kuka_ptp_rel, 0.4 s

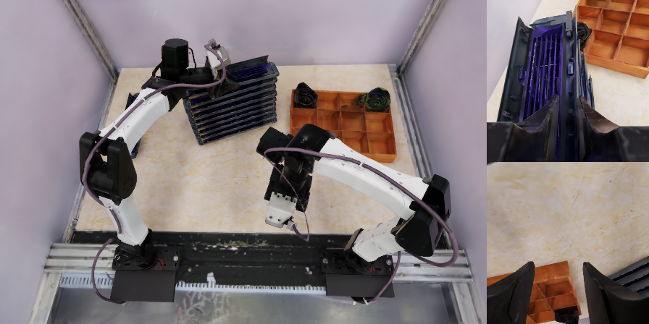R joints 56 80 77 -83 -7 -108, 154 -105 184, -9 13 -99, 28 95 10, 50. L joints -18 105 90 -9 48 30, 458 41 262, 36 -89 -27, -93 -32 -18, 18. Camera -184 -40 956, 48 6 -88, 3 -100 -6

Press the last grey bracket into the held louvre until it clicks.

R: GRIP(50.2)
L: PTP_REL {A1 0.04, A2 -0.14, A3 -0.19, A4 0.02, A5 0.02, A6 0.02}
L: GRIP(0.0)
